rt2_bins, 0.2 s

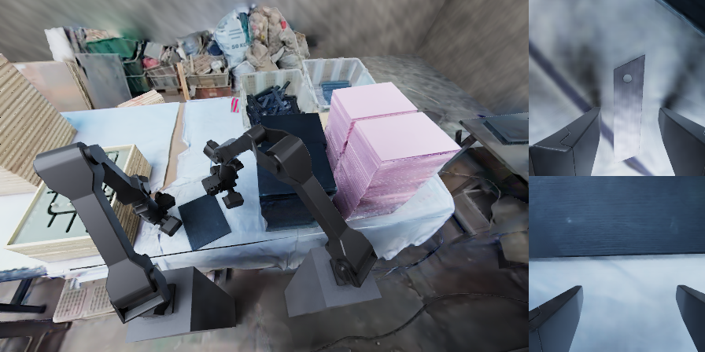R 335 87 83, -10 26 -96, 94 33 -1, 61. L 283 330 12, 0 0 -100, -60 -80 0, 37. Camera -80 -8 766, 58 -9 -81, -14 -99 0

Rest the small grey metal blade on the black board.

0 128 128 128 128 128 128 76 128 128 127 128 129 128 255
